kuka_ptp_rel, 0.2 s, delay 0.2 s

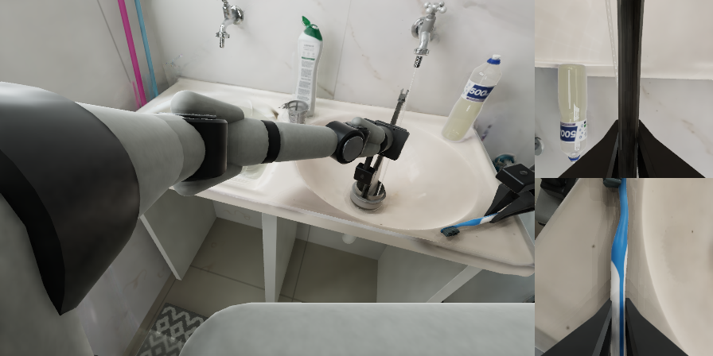R joints -11 101 -20 -103 21 -33 -74, 376 -381 24, -14 43 -89, 96 29 -1, 10. L joints -59 -2 -79 -67 -105 -2 -22, 595 -234 60, 69 -60 -41, 64 77 -5, 12. Torso joints 617. Base. Camera 62 61 457, 70 1 -72, 0 -100 -1

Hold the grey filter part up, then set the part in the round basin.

R: GRIP(0.0)
L: PTP_REL {A1 0.38, A2 -0.16, A3 -0.17, A4 0.26, A5 -0.21, A6 0.26, A7 0.01}
L: GRIP(0.0)
